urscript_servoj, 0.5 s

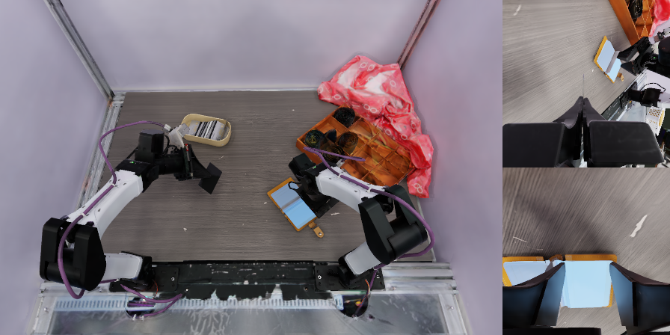R joints 27 88 47 -47 22 82, 229 -220 20, 21 -31 -93, -82 -57 1, 63. L joints -13 77 49 -18 38 -25, 285 119 148, 40 -73 -56, -24 -67 70, 1. Camera -158 -29 966, 49 1 -87, -1 -100 -2
servoj([0.4793, 1.5352, 0.8256, -0.8123, 0.3811, 1.4331]) # right
rq_move(75) # right
servoj([-0.2295, 1.3442, 0.8549, -0.3073, 0.6646, -0.4430]) # left
rq_move(253) # left

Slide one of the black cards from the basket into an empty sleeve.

servoj([0.4735, 1.5363, 0.8323, -0.8199, 0.3733, 1.4273]) # right
rq_move(89) # right
rq_move(255) # left
